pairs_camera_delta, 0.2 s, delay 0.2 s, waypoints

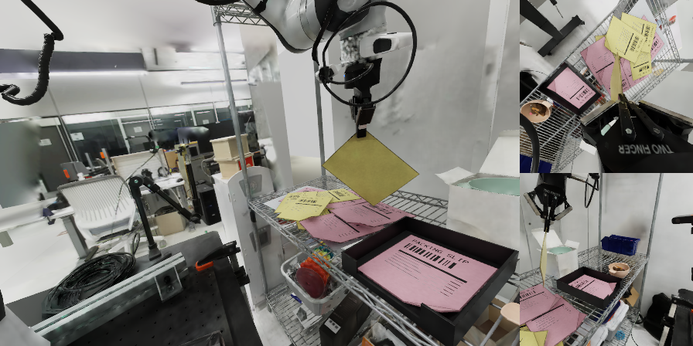R 269 -108 482, 23 87 44, 22 -48 85, 2. Camera 342, -16 -96 -23

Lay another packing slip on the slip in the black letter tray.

position x=+7 y=+20 z=-54 rotation rx=+1.6 ry=+4.5 rz=-0.8 grip=-2
